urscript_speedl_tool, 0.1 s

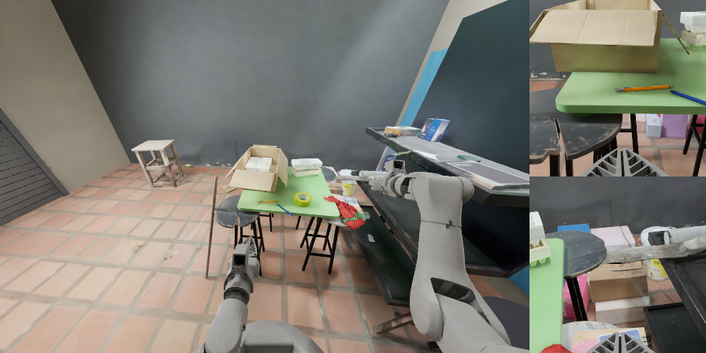R 543 410 636, 25 50 83, 96 0 -29, 0. L -59 545 405, 6 31 95, 100 0 -6, 0. Base. Camera 664, 0 51 86, 100 0 0

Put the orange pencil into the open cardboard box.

speedl(in_tool([0.000, 0.000, 0.000, 0.00, 0.00, 0.00]), a=5) # right
rq_move(255) # right
speedl(in_tool([0.000, 0.000, 0.000, 0.00, 0.00, 0.00]), a=5) # left
rq_move(255) # left
set_base([0.050, -0.006, 0.05])
